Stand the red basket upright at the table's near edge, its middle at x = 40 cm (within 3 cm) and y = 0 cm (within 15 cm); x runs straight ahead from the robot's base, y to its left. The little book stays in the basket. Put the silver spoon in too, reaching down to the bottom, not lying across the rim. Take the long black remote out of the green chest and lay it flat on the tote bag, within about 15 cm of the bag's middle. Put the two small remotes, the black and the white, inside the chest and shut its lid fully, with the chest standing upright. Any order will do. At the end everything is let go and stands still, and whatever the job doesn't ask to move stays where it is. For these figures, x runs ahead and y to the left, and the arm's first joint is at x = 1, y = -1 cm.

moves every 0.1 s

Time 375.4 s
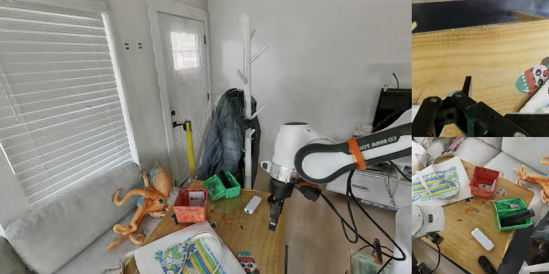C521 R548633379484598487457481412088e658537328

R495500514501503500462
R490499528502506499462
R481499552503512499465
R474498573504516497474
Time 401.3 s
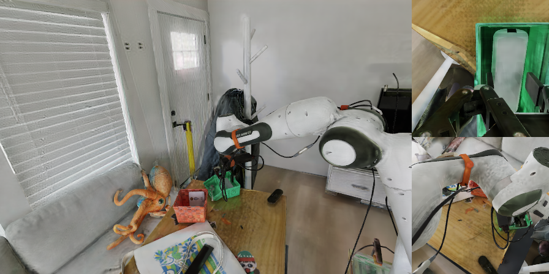C521 R518645461501600500405501469043e593551371

R497507502501499501496
R497507502
R497506502
R497506501
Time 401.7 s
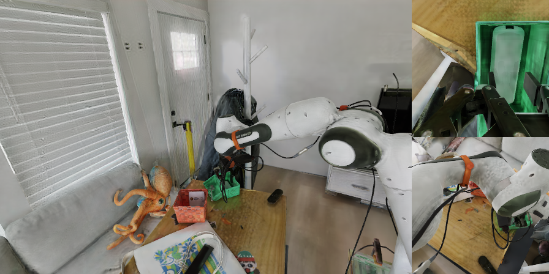C521 R517647462500600501405501469039e593551372

R498503500
hold
R500496499
R500495499
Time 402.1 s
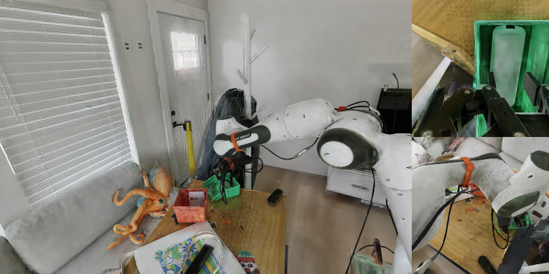C521 R517648462501600501405501469039e592552372

R500495499
R500495499
R500496499
R500497499
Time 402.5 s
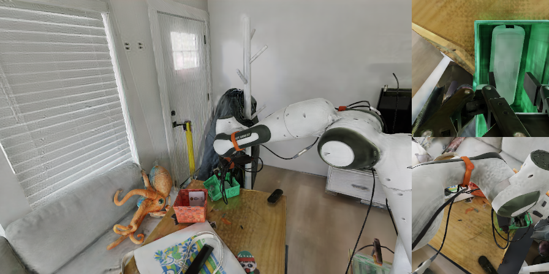C521 R517647462500600501405500468039e593552372

R501498499
hold
hold
hold
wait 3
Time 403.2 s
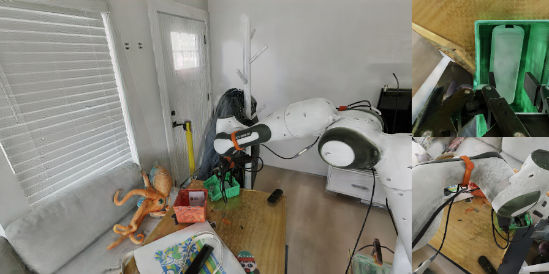C521 R517647462500600501405500468039e593551372

hold
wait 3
R500492500
R500484500
R503472500500502500500
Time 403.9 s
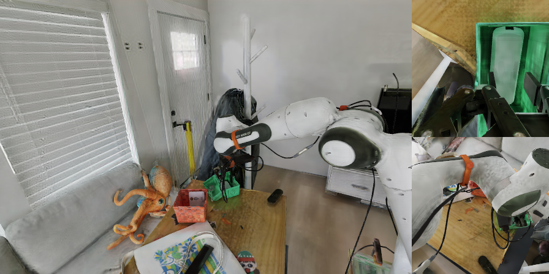C521 R517645461500600500405500468039e593551371

R506463499500504500500
R529471491500517500500
R551481483500530500500
R569493475500539499519
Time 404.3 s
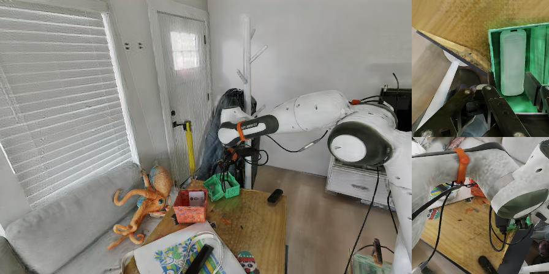C521 R525637460500600499401500484041e599546368

R579499468500543499519
R582501466502545499516
R582502464503545500507
R581502463503545500500
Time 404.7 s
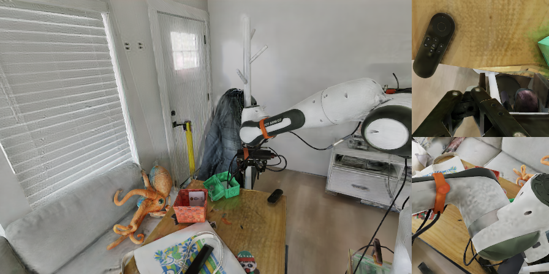C521 R549637453501600497404502528058e614538360

R580501463503545500500
R567500468504539500500
R554499474504532500500
R533499483505521501500
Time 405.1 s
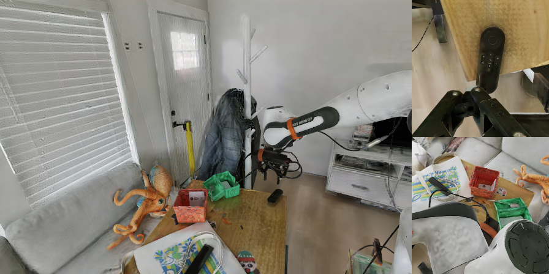C521 R569637445500600495421503561058e629533351

R517499492505512500500
R507500498505507500500
R503501503505505499500
R502501505505504498500
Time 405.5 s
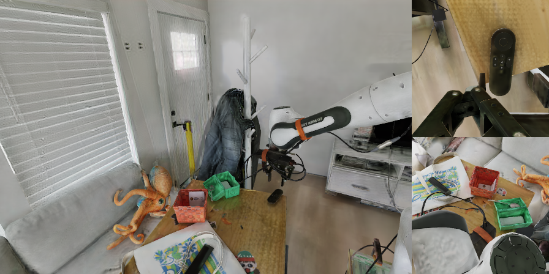C521 R571637442499600496425502566058e634533349

R502500506505503498500
R501499504504502499500
R500499502
hold
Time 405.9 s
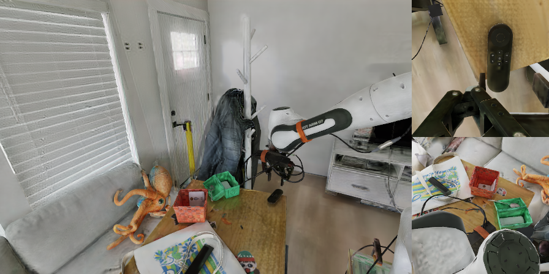C521 R571637443500600500426500567058e634533348

hold
hold
hold
hold
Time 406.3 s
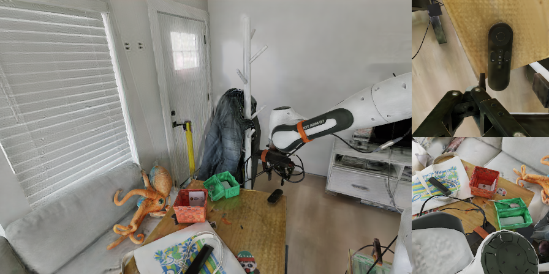C521 R572637443500600500426500568058e635533348

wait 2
R501509499
R501517498
R502530497
R502539498
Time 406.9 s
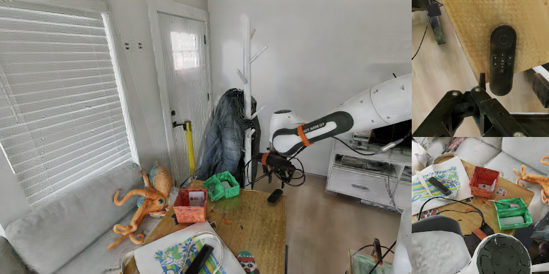C521 R572641442500600501426499567058e634533348

R502543500
R501544502
R500536503
R499528503
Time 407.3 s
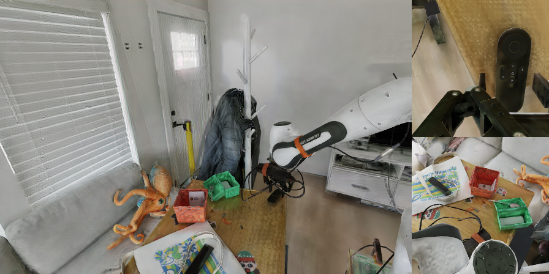C521 R573652441501600501426500567058e631533350

R498516504
R497509504
R497504503
R497503503
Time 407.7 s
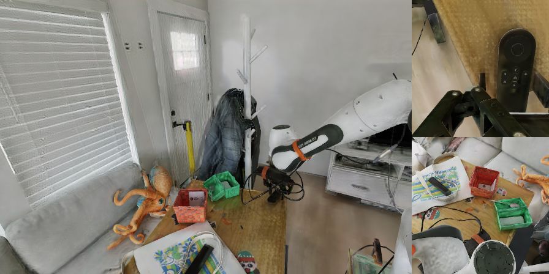C521 R573655442502600502426500567058e629533352

R497502503498501502460
R497502503498501502460
R498502504498500501460
R499502504499499500460
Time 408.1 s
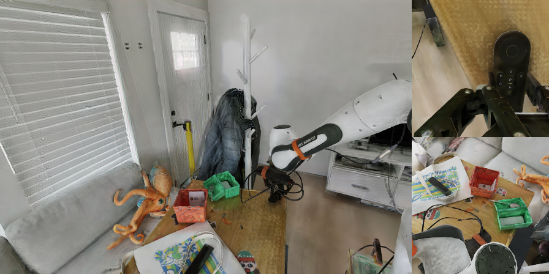C521 R573655442500600500427500568039e629533352

R500502504499499500462
R500502502499499499462
R500502501499500499462
hold
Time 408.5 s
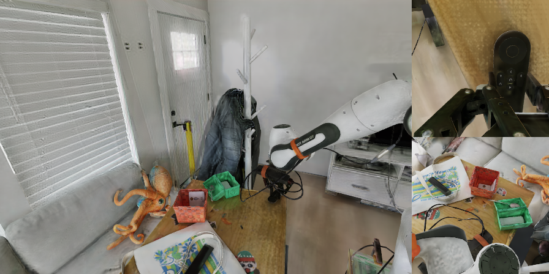C521 R572655443499600500427499568039e628534352

R501502499
R501502498
R501502497
R501502497
R501502497
R501502497
R501502497
R501502497
R501502497
R501502497
R501502497
R494490500499496499490
R488479502499493499490
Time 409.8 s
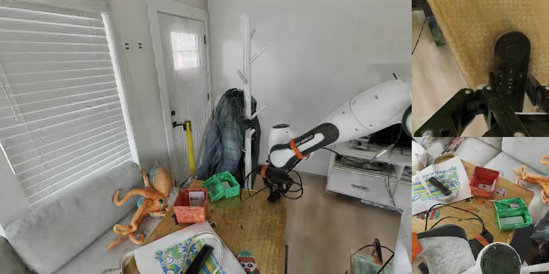C521 R572655443500600500425500567039e627534353

R465466510500480500490
R444457518500470500490
R429453523500463500490
R422454527500459500490
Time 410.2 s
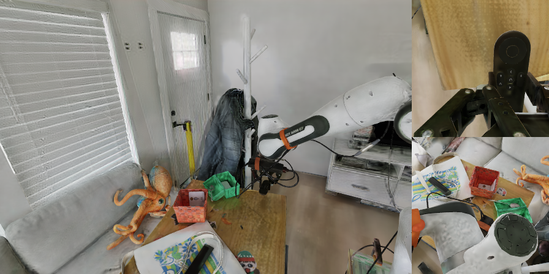C521 R557643447499600500409499542039e622535355

R421459529500459499490
R424463531500459498490
R422476533500458498490
R419486534500457498490
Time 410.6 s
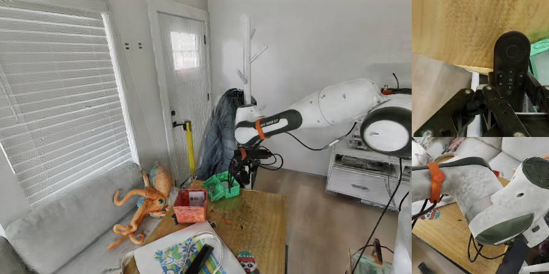C521 R535634454499600500400499499039e608540362

R429499531500463499490
R441508528500470499490
R465506522500481499490
R483500515499490499490
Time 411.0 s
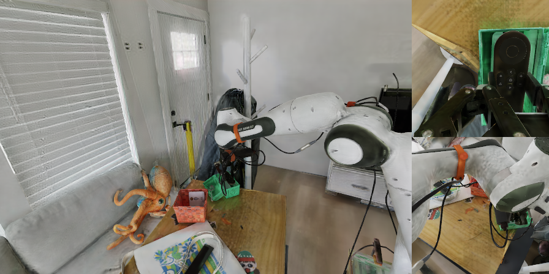C521 R518639460501600500405501470039e595549369

R494491509499496500490
R498486505
R499484502
R499486501
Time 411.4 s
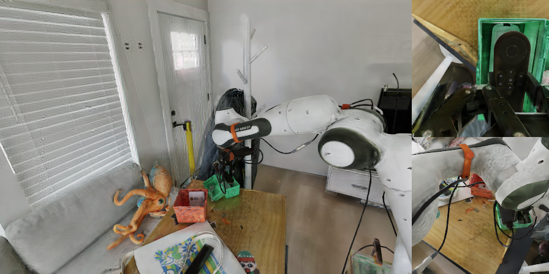C521 R517638462501600499406501467038e593551371

R499489500
R500493499
R501497498
R502499497
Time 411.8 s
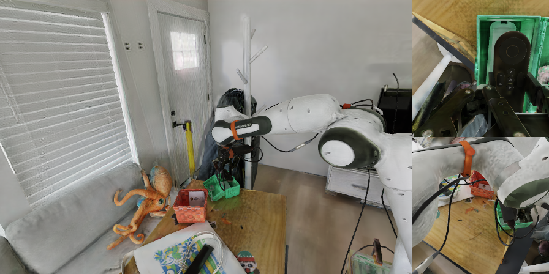C521 R516636462500600499406500467038e593551372

R502499498
R502499498
R503500498
R503500498
R502501498
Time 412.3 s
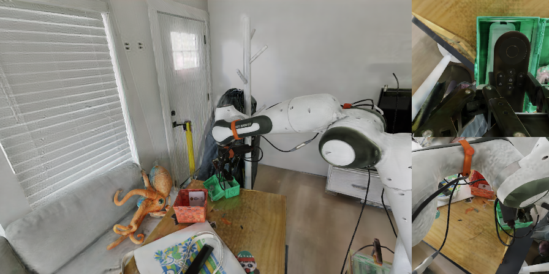C521 R516635462500600499406500467038e593551372

R502501499
R502501499
hold
hold
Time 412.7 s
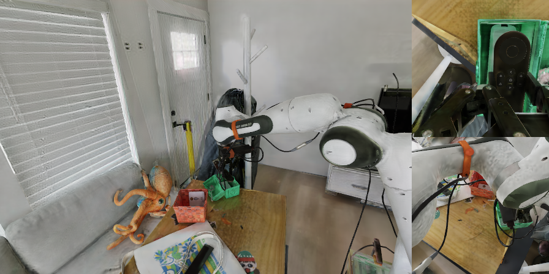C521 R517636462500600498406500467038e594551371

hold
hold
hold
R499501502
R499501502
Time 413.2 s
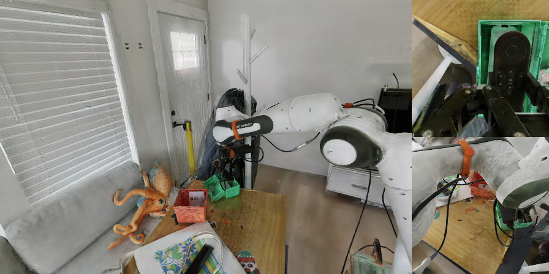C521 R517636461500600498405500467038e594550371

R499501502
R499503502502499500490
R500506502
R500507501
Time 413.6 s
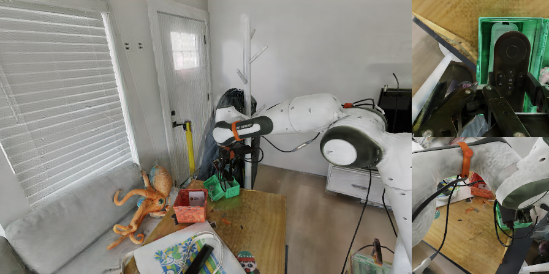C521 R517636462500600500406500467038e594551371

R500508500
R500508500
R500507500
R500507500
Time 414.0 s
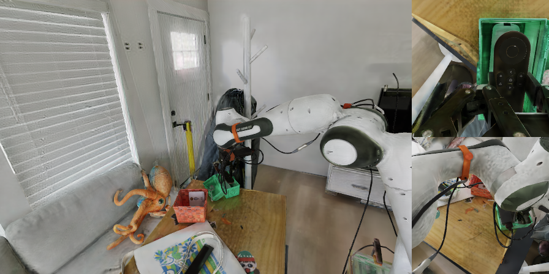C521 R517639462500600500406500467038e594551371

R499508500
R499507501
R499509501
R499510502
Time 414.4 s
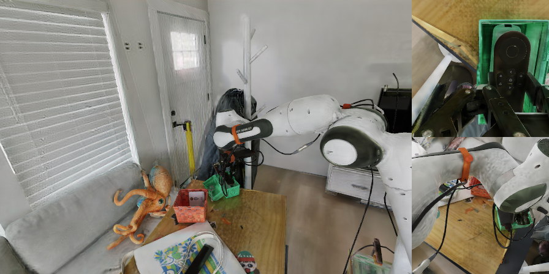C521 R517640462500600500406500467038e594551371

R499509502
R498510502
R498510502
R498509502
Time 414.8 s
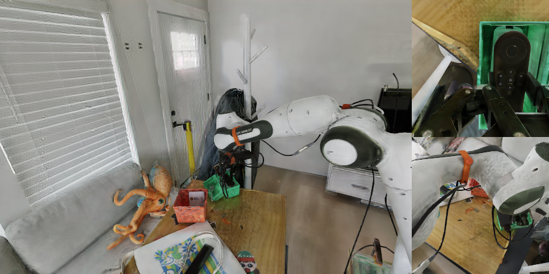C521 R518642461500600500406500467038e594551371

R498511503
R498512503
R497511504
R497510503
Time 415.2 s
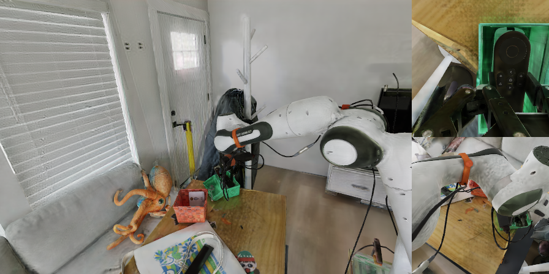C521 R518644461500600500406500467038e594551371

R497509503
R497508503
R497506503
R497505503500498500514
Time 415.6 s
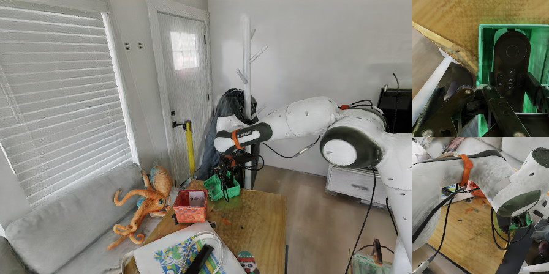C521 R518645461500600500406500467038e593551371

R497504503
R497504504
R498504504500499500496
R498504504
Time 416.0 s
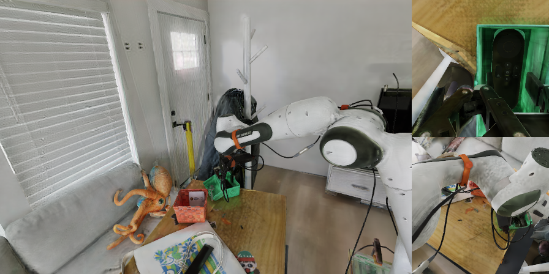C521 R518645461500600500406500467043e593551371

R498504504
R498504504
R498502503
R499498502
